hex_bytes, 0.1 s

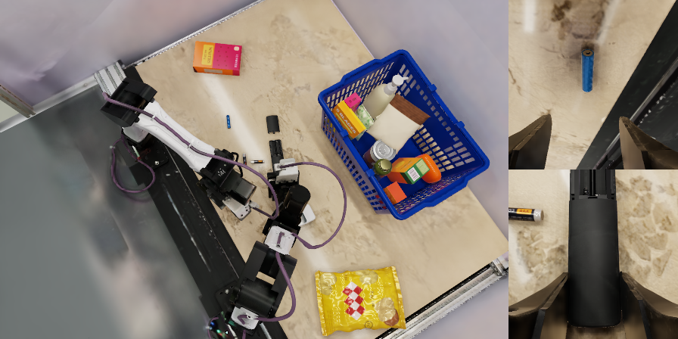R 73 1165 270, -10 48 87, 99 0 12, 38. L -120 1125 252, -2 100 3, -71 0 -71, 51. Camera 1184, -1 97 24, 100 1 0

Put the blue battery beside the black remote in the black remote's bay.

800800800800800800FFF8008008008117FC7FB6A0
